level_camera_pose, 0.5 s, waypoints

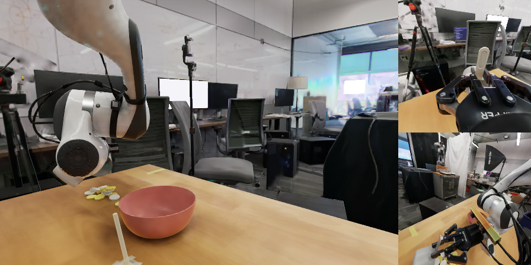R -327 146 740, -32 13 94, 95 0 32, 20. Camera 285, 0 14 99, 100 2 0
R418537435468513594595500532020

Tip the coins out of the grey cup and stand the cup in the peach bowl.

R426527428449550570581500559000
